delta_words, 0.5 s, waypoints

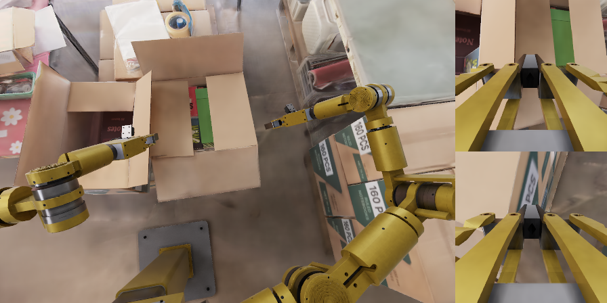R 229 819 328, -38 91 16, 87 30 39, 0. L -191 712 233, 20 87 46, 97 -25 6, 0. Camera 1139, 7 96 26, 100 -8 0

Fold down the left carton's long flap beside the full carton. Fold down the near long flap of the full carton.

R right 11 down 66 near 85 tipnear 20 ccw 12 tipleft 15 L right 0
